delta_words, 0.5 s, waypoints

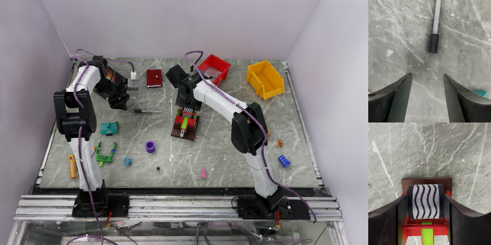R 51 861 608, 13 85 51, 97 0 -25, 53. L -229 886 633, 62 78 9, 11 2 -99, 48. Camera 953, 3 85 52, 100 -3 0

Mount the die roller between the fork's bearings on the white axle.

R down 2 away 1 tipaway 0 close 41 L right 26 down 11 near 4 tipnear 1 cw 5 tipright 3
